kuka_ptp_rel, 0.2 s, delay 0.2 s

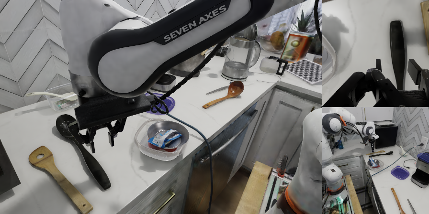R joints 24 1 6 -119 -3 122 53, 486 273 108, 3 -2 -100, 37 93 -1, 45. Camera 152 509 476, 47 -70 -53, -80 -59 6

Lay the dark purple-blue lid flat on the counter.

PTP_REL {A1 -1.11, A2 -0.86, A3 -1.13, A4 -1.09, A5 0.22, A6 0.25, A7 0.01}
GRIP(44.6)
